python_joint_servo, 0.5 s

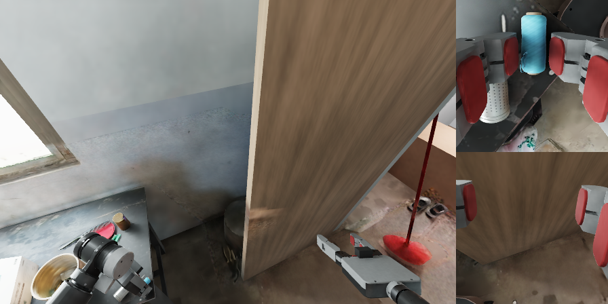R joints -143 89 -116 127 -49 -36 -144, 382 -410 163, 74 0 -67, 1 -100 2, 106. L joints -78 -104 117 -100 17 95 10, 262 335 16, 0 0 -100, -58 -81 0, 38. Torso joints 294. Base. Camera 78 2 921, 72 0 -70, 0 -100 0
right.servo_j([-2.488, 1.545, -2.033, 2.224, -0.848, -0.636, -2.513])
right.gripper.move(0.106)
left.servo_j([-1.363, -1.813, 2.046, -1.737, 0.304, 1.650, 0.177])
left.gripper.move(0.038)
torso.move(0.294)
base.move(0.000, 0.000, 0.000)

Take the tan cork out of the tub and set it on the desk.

left.servo_j([-1.374, -1.830, 2.066, -1.884, 0.324, 1.821, 0.198])
left.gripper.move(0.037)
